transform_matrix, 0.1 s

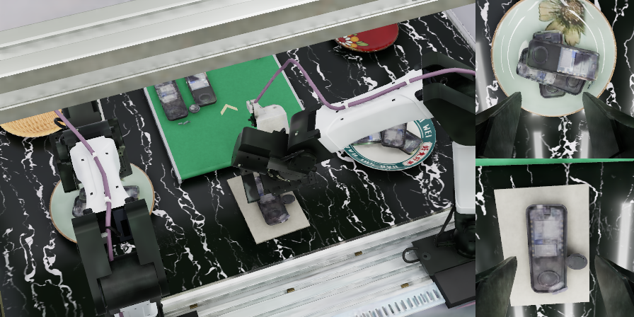R 218 -3 53, 58 -2 -82, -1 -100 2, 78. L 292 308 127, 56 1 -83, 1 -100 0, 64. Camera -522 323 1198, 57 -20 -80, -33 -94 0
right matrix: 0.816 -0.011 0.579 0.218 0.002 -1.000 -0.022 -0.003 0.579 0.019 -0.815 0.053; gripper: 0.078
left matrix: 0.830 0.005 0.558 0.292 0.003 -1.000 0.005 0.308 0.558 -0.003 -0.830 0.127; gripper: 0.064

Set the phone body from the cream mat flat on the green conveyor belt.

right matrix: 0.816 -0.010 0.578 0.217 -0.002 -1.000 -0.016 0.003 0.578 0.012 -0.816 0.040
left matrix: 0.830 0.004 0.558 0.292 0.002 -1.000 0.005 0.308 0.558 -0.003 -0.830 0.127
